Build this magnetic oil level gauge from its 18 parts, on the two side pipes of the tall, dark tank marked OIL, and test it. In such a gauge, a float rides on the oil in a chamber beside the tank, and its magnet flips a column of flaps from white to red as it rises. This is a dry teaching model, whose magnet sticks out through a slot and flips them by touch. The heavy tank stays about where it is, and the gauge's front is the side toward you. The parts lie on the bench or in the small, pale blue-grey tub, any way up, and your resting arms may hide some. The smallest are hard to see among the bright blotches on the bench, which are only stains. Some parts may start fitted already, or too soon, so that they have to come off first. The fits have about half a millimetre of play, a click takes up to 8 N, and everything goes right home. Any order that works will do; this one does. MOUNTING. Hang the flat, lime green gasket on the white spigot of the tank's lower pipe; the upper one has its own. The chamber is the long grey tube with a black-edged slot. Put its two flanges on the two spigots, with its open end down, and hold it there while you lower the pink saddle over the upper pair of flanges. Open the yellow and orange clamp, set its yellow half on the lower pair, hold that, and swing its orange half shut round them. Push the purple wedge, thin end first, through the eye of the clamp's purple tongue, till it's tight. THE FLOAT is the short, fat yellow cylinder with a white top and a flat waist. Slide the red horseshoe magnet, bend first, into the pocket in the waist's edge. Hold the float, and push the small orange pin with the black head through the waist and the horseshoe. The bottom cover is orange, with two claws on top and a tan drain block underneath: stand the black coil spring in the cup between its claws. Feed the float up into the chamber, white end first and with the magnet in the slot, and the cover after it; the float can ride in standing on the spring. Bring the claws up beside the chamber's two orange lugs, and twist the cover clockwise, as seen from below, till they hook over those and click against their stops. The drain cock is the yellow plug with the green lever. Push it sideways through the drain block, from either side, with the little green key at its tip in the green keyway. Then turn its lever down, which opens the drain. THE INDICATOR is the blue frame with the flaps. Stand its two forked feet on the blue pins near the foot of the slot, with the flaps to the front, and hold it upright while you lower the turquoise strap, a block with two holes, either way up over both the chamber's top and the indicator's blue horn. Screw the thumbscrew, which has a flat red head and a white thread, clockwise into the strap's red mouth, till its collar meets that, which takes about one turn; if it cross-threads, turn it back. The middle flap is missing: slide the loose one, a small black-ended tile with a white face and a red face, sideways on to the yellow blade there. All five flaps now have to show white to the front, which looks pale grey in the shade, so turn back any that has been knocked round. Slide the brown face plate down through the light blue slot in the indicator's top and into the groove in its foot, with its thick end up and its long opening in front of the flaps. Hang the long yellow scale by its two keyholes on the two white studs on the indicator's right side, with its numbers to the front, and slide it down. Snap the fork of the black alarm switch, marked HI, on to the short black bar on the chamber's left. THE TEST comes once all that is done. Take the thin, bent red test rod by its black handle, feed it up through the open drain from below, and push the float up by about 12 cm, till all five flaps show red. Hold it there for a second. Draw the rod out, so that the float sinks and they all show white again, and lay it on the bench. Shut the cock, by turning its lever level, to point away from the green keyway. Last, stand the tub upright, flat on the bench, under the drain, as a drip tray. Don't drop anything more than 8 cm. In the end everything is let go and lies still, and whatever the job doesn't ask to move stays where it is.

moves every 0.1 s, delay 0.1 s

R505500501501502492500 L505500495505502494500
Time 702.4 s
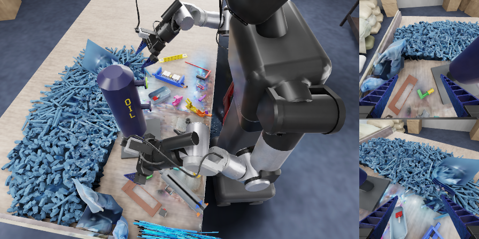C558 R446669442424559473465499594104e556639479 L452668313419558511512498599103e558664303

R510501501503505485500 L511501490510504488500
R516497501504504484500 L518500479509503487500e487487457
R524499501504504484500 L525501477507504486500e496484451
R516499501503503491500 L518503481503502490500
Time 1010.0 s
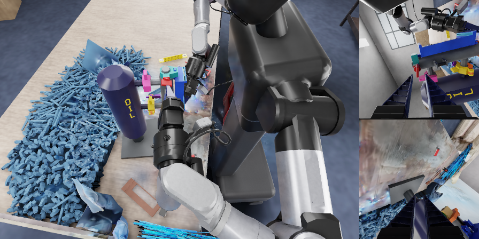C558 R497690382469566432539443427021e525607485 L489614347498515599481597485033e552611249

L498519492484505491500
L498522493484505491500
L498527493483505491500
L499529494483505491500
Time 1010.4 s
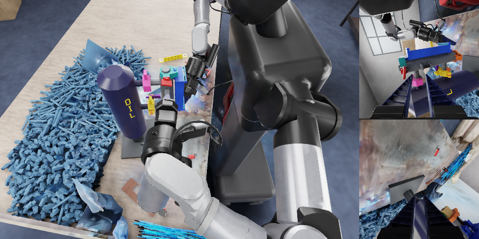C558 R497690382469566432539443427021e525607485 L489623344509538592493593463033e544603250

L500533495484505492500
L500535496485505493500
L499523497491503495500
L500522497491503496500
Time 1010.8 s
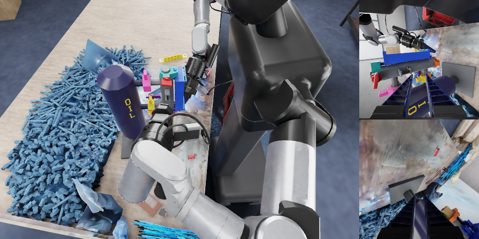C558 R497690382469566432539443427021e525607485 L490635343519553582500584446033e536603253

L501532496488504494500
L501528497489503495500
L501528497490502496500e486495507
L502533496489503496500e485494508
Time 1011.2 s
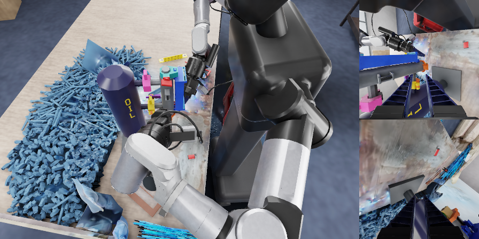C558 R497690382469566432539443427021e525607485 L490646342526563573503576435033e530604256

L502536495488503495500
L503534497488502495500
L503535497488502496500
L504535496488502496500
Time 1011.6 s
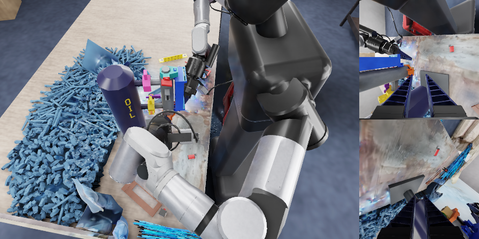C558 R497690382469566432539443427021e525607485 L492662340534573559504562421033e524604260

L502522497493501498500e490495507
L503522497493501498500e490493507
L503531494489502498500
L505536496488501496500
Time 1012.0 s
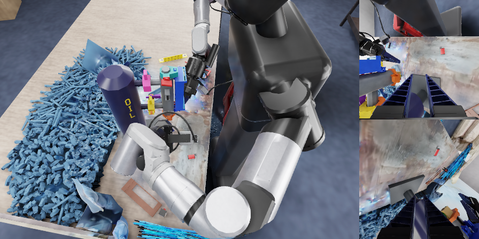C558 R497690382469566432539443427021e525607485 L493672339537578550505552415033e520605263

L503523497493500497500
L504523496492500498500
L505531495489500498500e487499514
L507536497488501497500e484500518
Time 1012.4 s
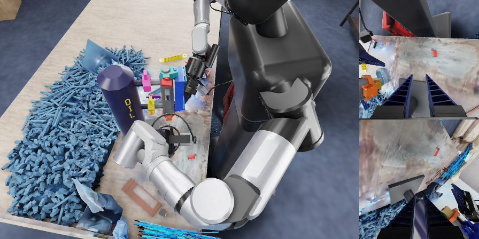C558 R497690382469566432539443427021e525607485 L496686339541583538507539408033e515608268

L503522495491500498500
L504522496491500498500
L506530495488499497500
L509531496488499497500
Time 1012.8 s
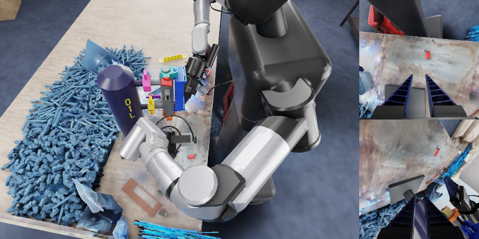C558 R497690382469566432539443428021e525607485 L498695338544586527508526404033e511609273

L507526495488499497500e487502520
L506521496489499497500e487499521
L504517496490499498500
L503514496492499499500
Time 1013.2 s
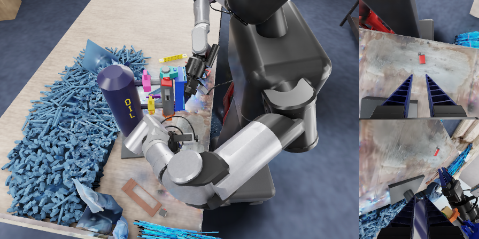C558 R497690382469566432539443428021e525607485 L502706337548587513510509401033e506612282

L501508497495500500500
L501506497497500500500
L502507498497499500500
L503507498497499499500e496496507
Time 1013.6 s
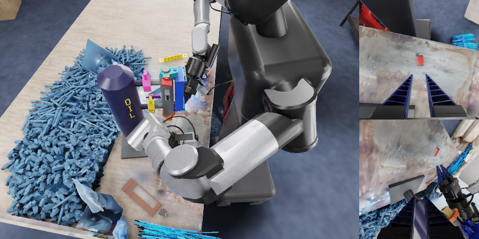C558 R497690382469566432539443428021e525607485 L503709337549587509511504401033e504613285

L502506498e495495507
L500505497498501500500
L501506498498501500500
L501506498498500500500
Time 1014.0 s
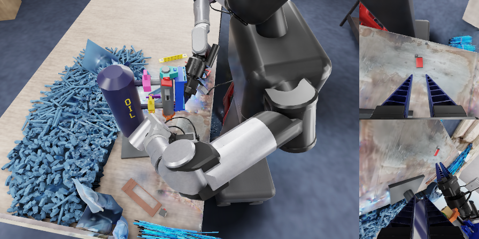C558 R497690382469566432539443428021e525607485 L505712337550586506511501401033e503612287

L500504498
L500502498
L499501498
L499501498
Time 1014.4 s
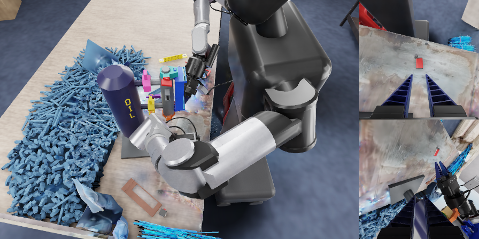C558 R497690382469566432539443427021e525607485 L505713336550587506511500401033e503613288

L499501498
L499501498
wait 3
L503506500499498500500
L505511501499497500500
L507511501500497499500
L504506501
L503505500
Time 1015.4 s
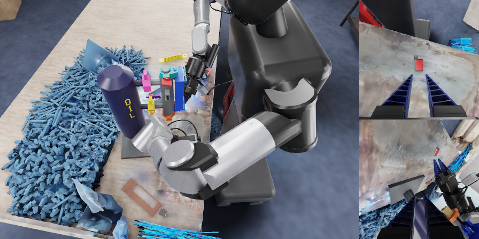C558 R497690382469566432539443427021e525607485 L506716336550586507515499401033e503615288

L503506501
L504506501
L504505501
L503505501
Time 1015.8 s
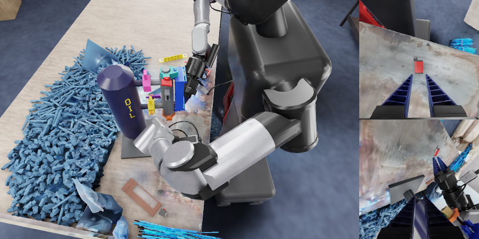C558 R497690382469566432539443427021e525607485 L507718336550586507516499401033e504616288

L504505501
L503504501
L502502500500500500466
L501501501500500500466
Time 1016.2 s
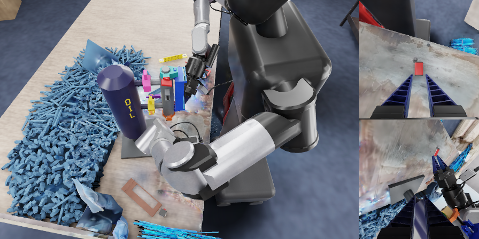C558 R497690382469566432539443427021e525607485 L508720337550587507516499401020e504617288

L501500499499500500480
L501500499500501500481
L501500499500501500481
L501500499500501500481
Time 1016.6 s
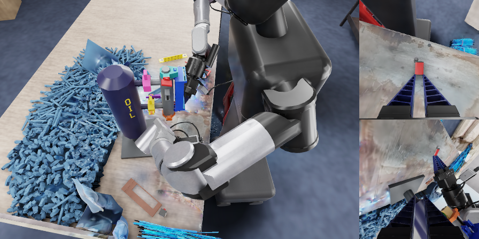C558 R497690382469566432539443427021e526607486 L508720337550587507516499401019e504616288

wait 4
R502502498496502494500 L501490500500499499490
R504503495491503487500 L501479500
R506506492490502485500 L498482503501491497490
R506508490490502485500 L499490505502484495490
R509510484490503484500 L499496502501480494490
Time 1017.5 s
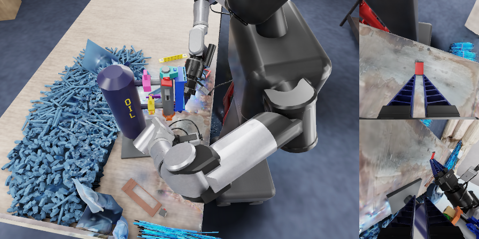C558 R499691379479562425525429434021e527609486 L509714337552585512523499403019e504614285

R510512482490503484500 L498495504501480494490
R512512479489503484500 L498495504501481494490
R512514478489503485500 L498496504502481494490
R511514476489503484500 L498496504502481494490
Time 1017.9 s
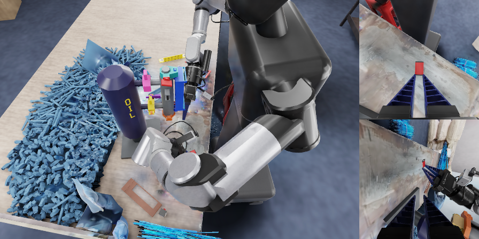C558 R505696369491552415502415447021e529621483 L509712338554579530551497414019e508615279

R509514477490503484500 L498496504501481494490
R504508487495502491500 L498497504501489496490
R503507488495502492500 L498498503501490496490
R504507484493502490500 L498497504501487496490
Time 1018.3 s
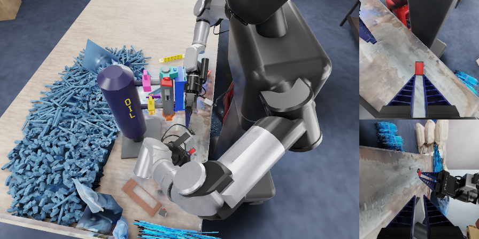C558 R507700363496544410485411457021e531631478 L509711339553574541566493425019e511616275

R504507485493502490500 L498498502501488496490
R500506489496501494500 L499497504501490497490
R499505490498501496500 L498498504501490497490
R500503490498501497500 L499497503501492497490
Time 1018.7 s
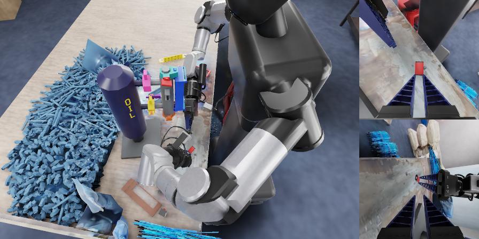C558 R508702358499539408476410463021e532636475 L509711339550572548576491435019e513617273

R501503492 L498498503501494498490
R501503494499500498500 L497498503500494499490
R500502494 L498498502500494498490
R501501496 L499497503501489496490
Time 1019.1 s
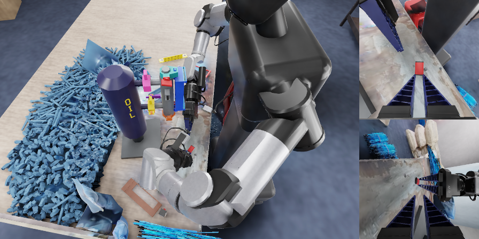C558 R508704355499537407473411465021e531639473 L509710340548570553581488442019e516617270

L498497504502483494490
L499497504502482494490
L499498504501482494490
L499497504501482494490
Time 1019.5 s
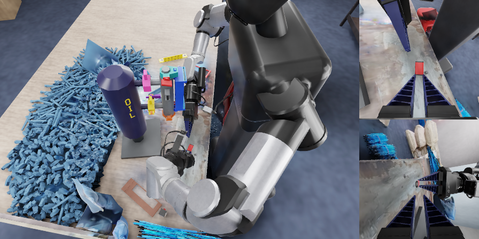C558 R508704354499537407473411465021e531639472 L508710341539565565591482464019e520617266

L499497504502481493490
L499498503502481493490
L499499502501482494490
L499498502501489496490
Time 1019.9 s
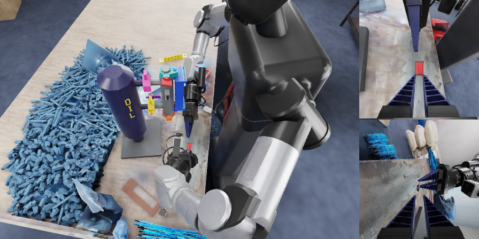C558 R509704354499537407473411465021e531639472 L508710341526561575596474489019e526617262

L500497502501497499490
L498498502
L497499502
L497499502
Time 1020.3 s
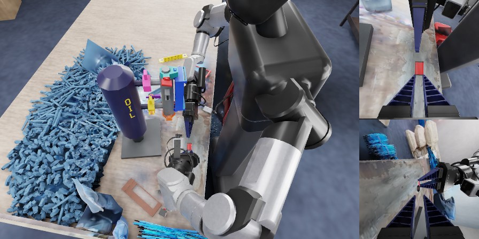C558 R509704354499537407473411465021e531639472 L509709342525560576596472491019e527617261

L497499501
L498499500
hold
hold
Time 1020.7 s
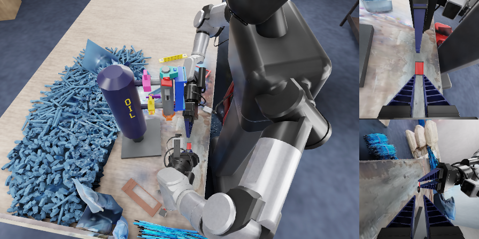C558 R509704354499537407473411465021e531640471 L508709342524560576596473491019e527617261

hold
R500503494499501500500
R501505489
R501505489498501500500
R500503494
R499502495
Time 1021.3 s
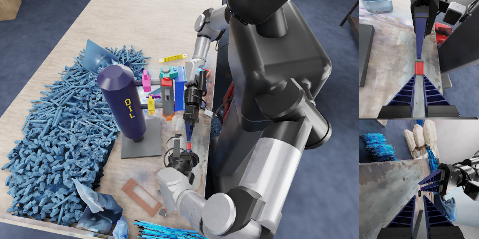C558 R510706350498535406471410467021e532643469 L508709342524560576596473491019e527617261

R498501494
R498502493
R499502494
R499502495
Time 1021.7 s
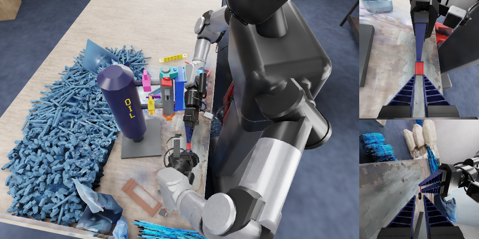C558 R509707348498535406471410467021e532644467 L508709342524560576596473491019e527617261

R499502495
R500501496
R500500498500500501480
R500500499500500501480
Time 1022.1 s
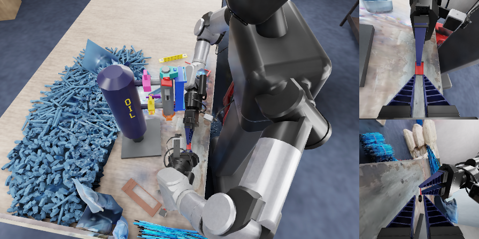C558 R509707346498535406471410467015e532645466 L508709342524560576596473491019e527617261

R499499500500499501491
R499500500500499501495
R500500500500500500495
R500500500500500500495
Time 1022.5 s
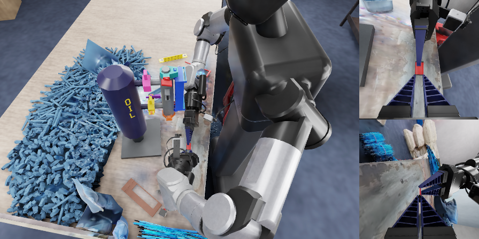C558 R509707346498535406472410467006e532645466 L508709342524560576596473491019e527617261

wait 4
L500500501500500500514
L500500501500500500510
L500500501500500500507
hold
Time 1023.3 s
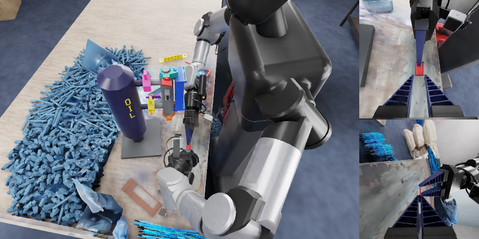C558 R509707346498535406472410467007e532645466 L508709342524560576596473491028e527617260

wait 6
R501504508499502497495 L498493491
R502509516498503493495 L495486482
R499507522497506488495 L488487479497493501540
R495499521495508484495 L485491482494486503540
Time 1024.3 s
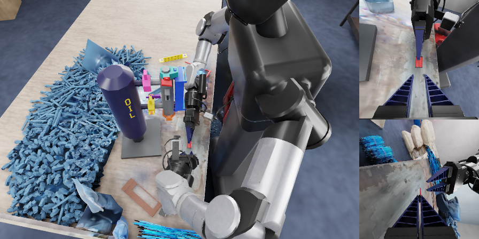C558 R510709350498533405464411470007e534645468 L507706337523561576596472494035e529614259

R494489523494507484495 L482494479494484503532
R493483525495506485495 L479497476494485502513
R494486517497504490495 L483499482496489501500
R495483514496503491495 L483499483497491502500
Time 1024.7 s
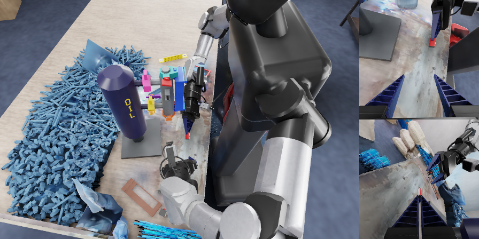C558 R507704360496526404442421481007e537640474 L498704328503569573596477518073e534606254

R494477518495504489495 L478500478496489502500
R492475522496504489495 L474501473495488502500
R494472519496503490495 L473502473496489502500
R493470519496502490495 L472502473496489502500
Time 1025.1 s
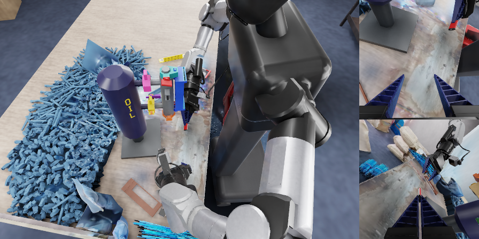C558 R505694368494521402429430489007e537633480 L489704319491572568592480534073e536604253

R493469519496502490495 L472503472496488502500
R495479513497501494495 L481501481498492502500
R496478511497501494495 L481502482498492502500
R494472514497501492495 L476504477497490502500
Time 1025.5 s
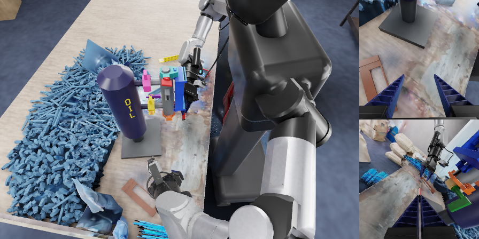C558 R503684374495517402420440494007e536624485 L480705310480574564587484546073e537603252

R492468517496501492495 L471504474496489503500
R495479511497500494495 L480503482497493502500
R495479511498500494495 L482503484498492502500
R494472513497500492495 L479505481497489502500
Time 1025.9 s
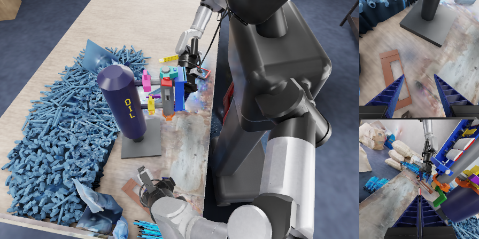C558 R500673380496513401414449497007e536615488 L470707302470576557581489558073e536604253

R493468515496500491495 L476506478497488502500
R495478510498500494495 L484503486498493502500
R495478509498499494495 L487504489498492502500
R495470510496499491495 L486506489497490503500
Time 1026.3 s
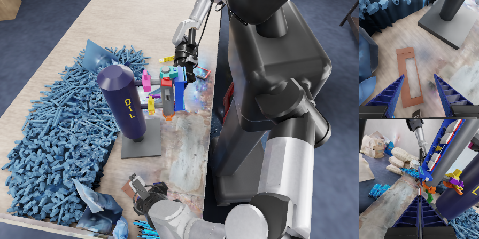C558 R498664384497510401410457498007e535607490 L464708296461577550573493568073e535604253

R493467512497499491495 L485506490497489503500
R496478508498499494495 L490504494498493502500
R496477506498498493495 L493506500499496502500
R496471506497497489495 L493509503499496501500
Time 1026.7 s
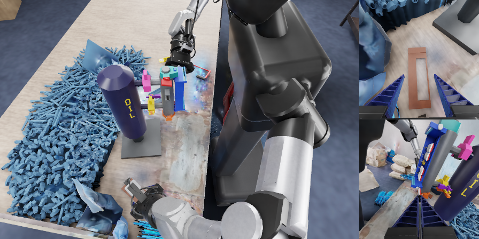C558 R496651388501505400404471498007e535599491 L458711293451577542564498577073e533605254

R494470506497497490495 L494511503499496501500
R496483504498499494495 L495506500
R498487500499498493495 L499502498
R500485496499496490495 L500501497
